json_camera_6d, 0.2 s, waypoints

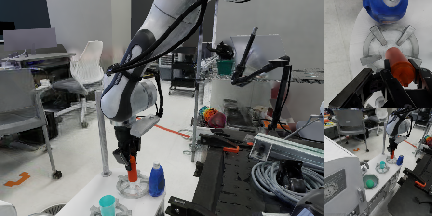R -113 206 791, 11 95 31, -41 32 -85, 33. Camera 563, 0 -94 -34
{"arm": {"position": [-0.113, 0.206, 0.791], "rotation": [0.904, 0.037, -0.426, -0.415, 0.322, -0.851], "gripper": 0.033}}

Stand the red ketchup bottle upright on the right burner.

{"arm": {"position": [-0.113, 0.205, 0.793], "rotation": [0.910, 0.015, -0.415, -0.398, 0.315, -0.862], "gripper": 0.000}}
